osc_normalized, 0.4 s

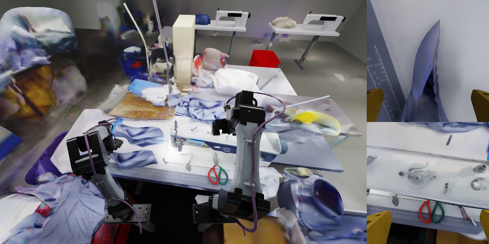R 274 -256 319, 47 -1 -88, 1 -100 1, 93. L 313 375 41, 4 18 -98, 93 -36 -3, 93. Camera -126 -52 828, 66 -1 -75, -1 -100 1

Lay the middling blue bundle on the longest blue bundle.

[0.000, 0.000, 0.000, 0.000, 0.000, 0.000, -1.00, -0.005, 0.002, -0.068, 0.002, -0.002, 0.007, -1.00]
